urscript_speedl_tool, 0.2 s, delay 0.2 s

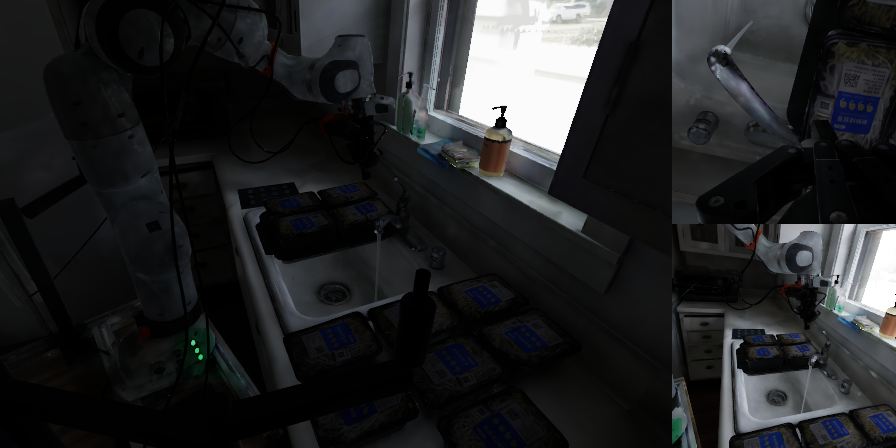R 83 416 918, 15 99 2, -58 7 81, 0. Camera 673, 0 53 85, 100 0 0

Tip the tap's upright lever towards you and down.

speedl(in_tool([-0.141, 0.015, 0.026, -0.09, -0.16, 0.06]), a=5)
rq_move(255)
